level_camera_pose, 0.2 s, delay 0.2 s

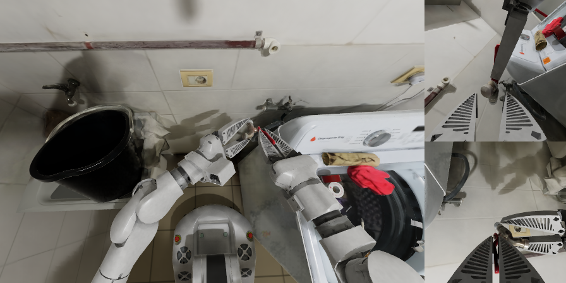R 161 402 179, -26 38 89, -97 -8 -24, 10. L 115 424 208, 75 17 64, 31 76 -57, 56. Camera 560, 1 93 36, 100 -1 0
R540601295474538589403492476010 L529606302575517564531576443056

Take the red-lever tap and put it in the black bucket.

R539600295473537589404491475000 L530607303575517564530577443058
